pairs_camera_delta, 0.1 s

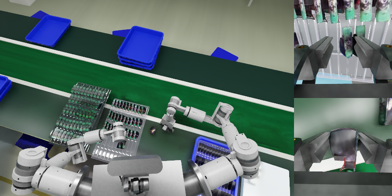R 153 248 1413, 0 49 87, -83 -49 28, 46. L -207 315 1332, -11 46 88, 96 27 -1, 38. Camera 1399, 0 -49 -87

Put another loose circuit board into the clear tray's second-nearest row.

R: position x=+0 y=+0 z=+0 rotation rx=-0.1 ry=-12.6 rz=-22.5 grip=-6 | L: position x=+0 y=+0 z=+0 grip=+1
